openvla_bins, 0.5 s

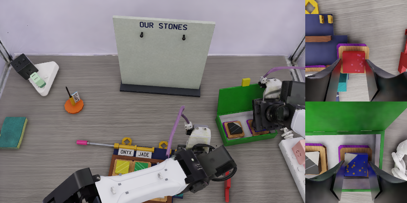R 362 71 938, -10 -1 100, 99 -13 9, 40. L 111 204 820, 8 -3 100, 99 10 -8, 40. Camera 861, 1 -54 -84

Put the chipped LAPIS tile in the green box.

127 128 128 129 127 126 0 128 131 133 128 127 128 0
